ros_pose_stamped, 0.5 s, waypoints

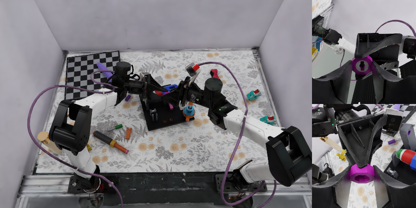R 295 -4 241, 45 89 -10, 73 -43 -53, 35. L 301 5 234, -3 -98 -17, 51 -17 85, 36. Camera -181 24 963, 51 2 -86, 0 -100 -2
right_pose: {position: {x: 0.2952, y: -0.0042, z: 0.2412}, orientation: {x: -0.713, y: -0.197, z: -0.454, w: 0.496}}
right_gripper: {position: 0.0355}
left_pose: {position: {x: 0.3012, y: 0.0047, z: 0.2345}, orientation: {x: 0.742, y: 0.191, z: -0.181, w: 0.616}}
left_gripper: {position: 0.0356}

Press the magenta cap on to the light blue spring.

right_gripper: {position: 0.0223}
left_pose: {position: {x: 0.3024, y: 0.0047, z: 0.2348}, orientation: {x: 0.742, y: 0.191, z: -0.181, w: 0.616}}
left_gripper: {position: 0.0581}
